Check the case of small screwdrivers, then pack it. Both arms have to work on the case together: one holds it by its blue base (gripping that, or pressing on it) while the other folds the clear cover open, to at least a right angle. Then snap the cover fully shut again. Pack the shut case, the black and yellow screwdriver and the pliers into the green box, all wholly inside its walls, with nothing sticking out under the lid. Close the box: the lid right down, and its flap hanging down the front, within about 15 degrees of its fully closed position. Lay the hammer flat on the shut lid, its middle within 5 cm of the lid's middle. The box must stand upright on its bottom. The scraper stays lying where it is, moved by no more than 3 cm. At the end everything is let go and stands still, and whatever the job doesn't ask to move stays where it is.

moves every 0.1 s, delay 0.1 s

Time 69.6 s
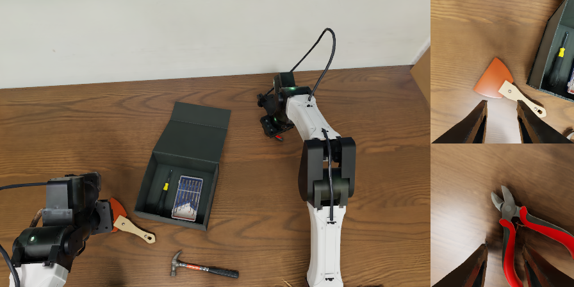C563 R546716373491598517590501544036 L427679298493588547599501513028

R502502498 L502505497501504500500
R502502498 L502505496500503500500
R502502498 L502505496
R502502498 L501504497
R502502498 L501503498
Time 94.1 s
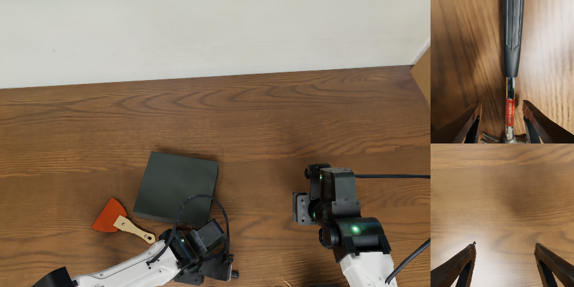C563 R555680304498587549600500503060 L486714270512599499482502402039

L490506494498499503500
L490507494498499503500
L492505495
L495503497
L497502499
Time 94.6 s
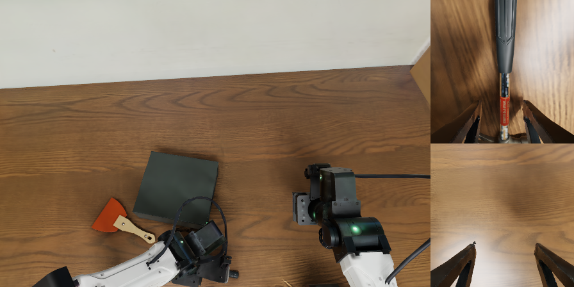C563 R555680304498587549600500503060 L484715269510599498482500402039

L497501499
hold
hold
hold
L500500500500500500461
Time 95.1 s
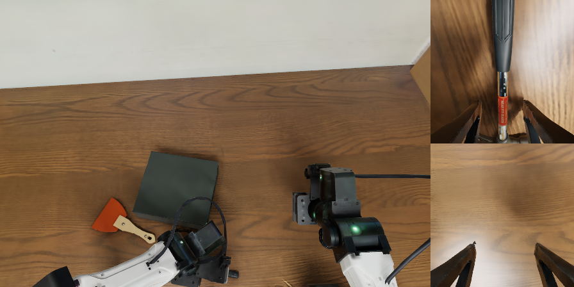C563 R555680304498587549600500503060 L484715269510600498482500402039

L500500500501500500461
L500500500501500500486
L499500501501500500492
L499500501501500500492
L499500501501500500492
L499488501
L499476502
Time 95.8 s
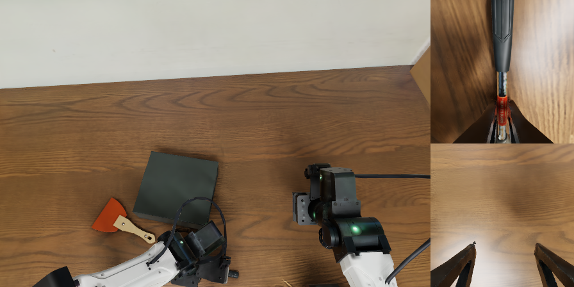C563 R555680304498587549600500503060 L483715268509600498482499402009

L498458512501496499492
L504443527504492496492
L506434545506487493492
L501433552507485493492
L493444560506484494492
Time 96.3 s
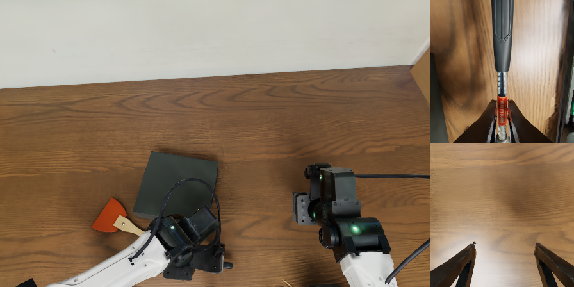C563 R555680304498587549600500503060 L478700273504600495493495400009

L489454566506484495492
L484468571505485496492
L481478572503486497492
L479483569502487498492
L480483568503488498492
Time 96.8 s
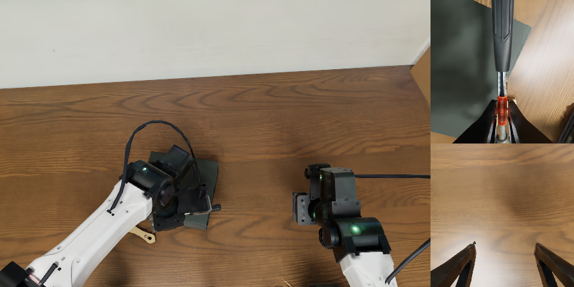C563 R555680304498587549600500503060 L471687299507600500521498402009

L487492553503492498492
L492501539503495498492
L497502522503499498492
L500497515503501498492
L502492512504501497492
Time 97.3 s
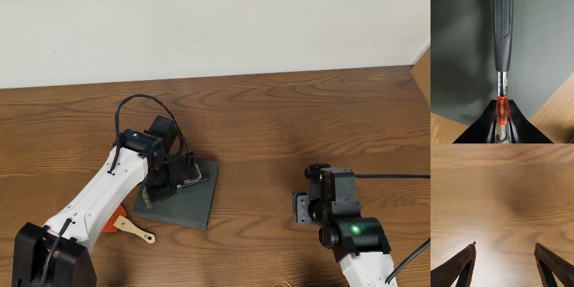C563 R555680304498587549600500503060 L465689314507600499533497405009

L503491511504501497492
L502491511504501498492
L502491511504501498492
L503492510503501498492
L502495507
L502498503
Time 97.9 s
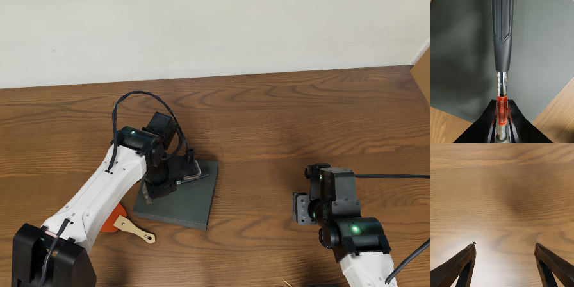C563 R555680304498587549600500503060 L466687316508600502532500405009

hold
hold
hold
hold
hold
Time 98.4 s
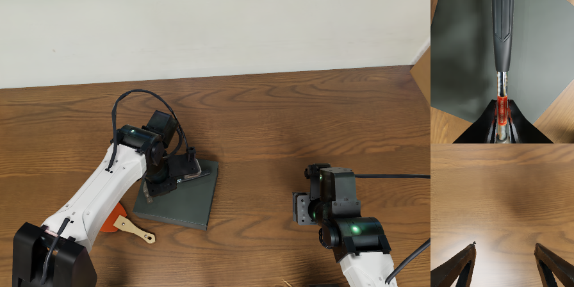C563 R555680304498587549600500503060 L466687317509600503531500405009

hold
L499506500
L498511499
L498514499
L496515495
L496516493497500501492
L497516494
L497517494
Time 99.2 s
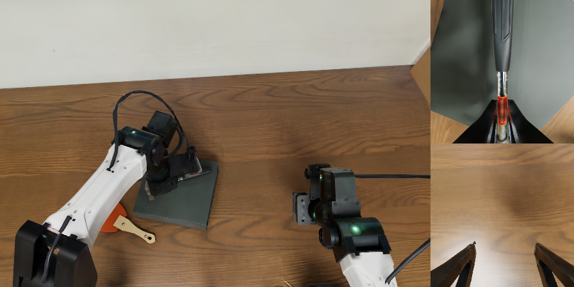C563 R555680304498587549600500503060 L466689319510599505531502405009

L497518494497499501492
L497516493497499501492
L497513493497499501492
L496510492497499501492
L497509493497499501492
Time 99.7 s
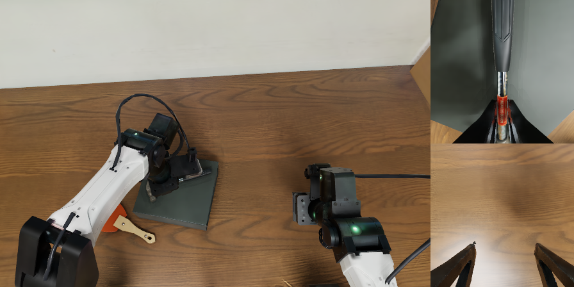C563 R555680304498587549600500503060 L467692319510599505531502405009

L497509493497499501492
L497509493497499501492
L497507494
L498504496
L499502498
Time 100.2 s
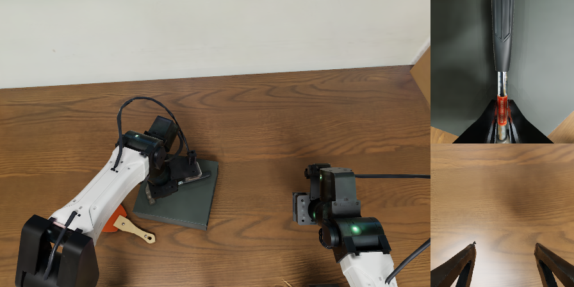C563 R555680304498587549600500503060 L466694318509600503531500405009

hold
hold
hold
L500499500500500500518
L500499500500500500518
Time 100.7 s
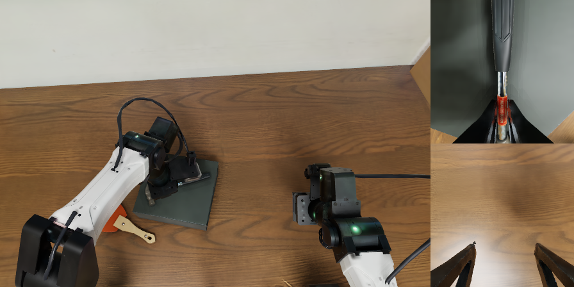C563 R555680304498587549600500503060 L466694317509600502532499405011

L500499500500500500513
hold
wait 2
L499485500
L499471500
L490465498506488498500
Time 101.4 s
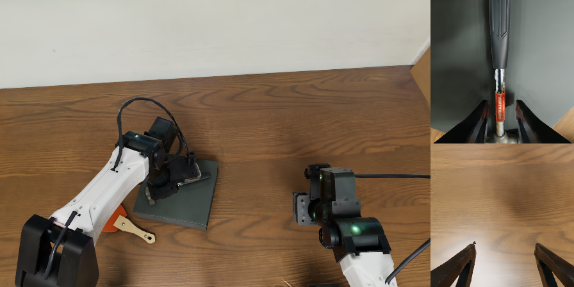C563 R555680304498587549600500503060 L465693316508600500532498405026

L481466496511478496500
L467474484513466495500
L461483479513459495500
L459490475512456495500
L458493475511454495500
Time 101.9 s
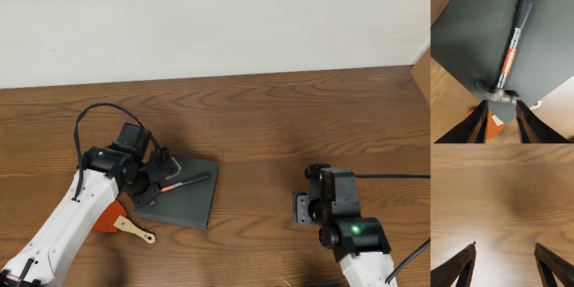C563 R555680304498587549600500503060 L455684312512598517562506422026

L456494476512453494500
L455494476512453493500
L455494476512453493500
L455494476513454492500
L461496480512459493500
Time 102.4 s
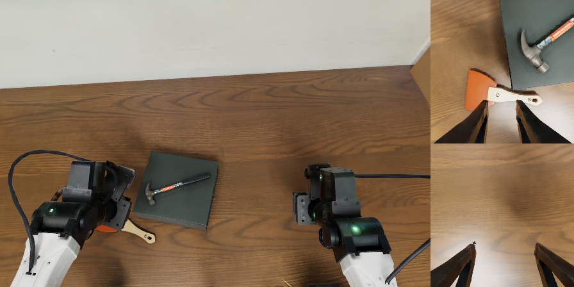C563 R555680304498587549600500503060 L437681302506592539596506472026

L466497482510464494500
L479499490506477497500
L488500495503487499500
L494500498501494501500
L494501498500497502500
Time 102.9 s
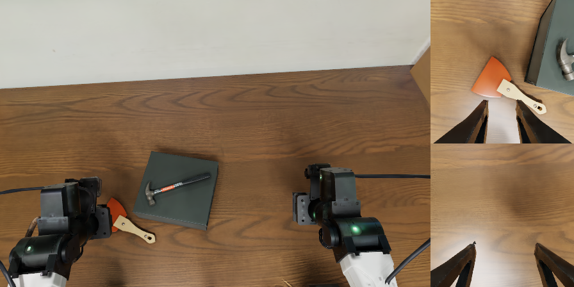C563 R555680304498587549600500503060 L428680297498587548600499507026

L495500499500498502500
L495500499500498502500
L496500499
L497500499
hold
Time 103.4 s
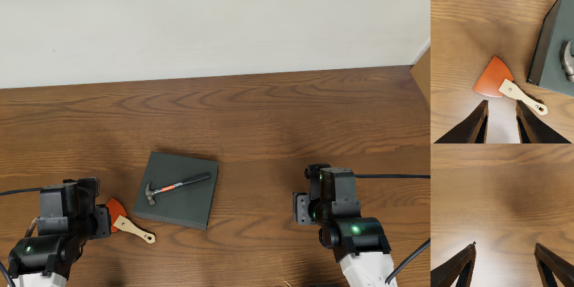C563 R555680304498587549600500503060 L427680297496587548600500509026

hold
hold
hold
hold
hold
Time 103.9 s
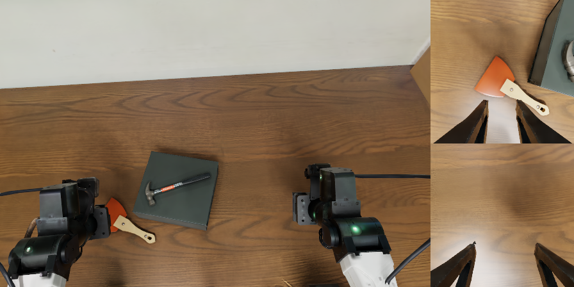C563 R555680304498587549600500503060 L426680297495587548600500510026

hold
hold
hold
hold
hold
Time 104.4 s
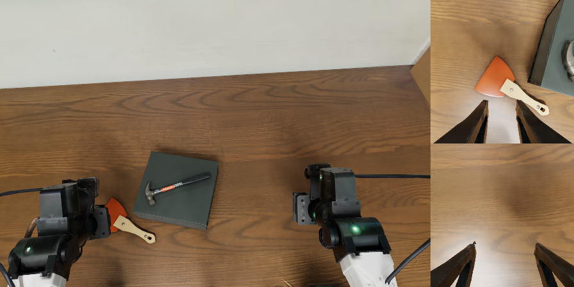C563 R555680304498587549600500503060 L426680297495587548600500510026

hold
hold
hold
hold
hold
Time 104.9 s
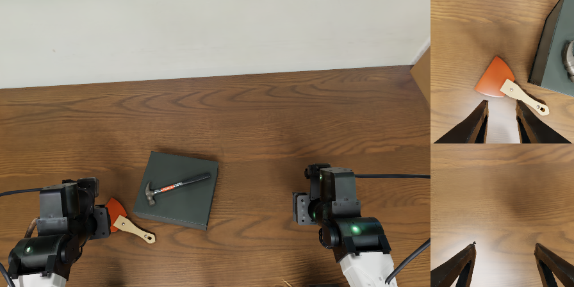C563 R555680304498587549600500503060 L426680297495587548600500510026

done
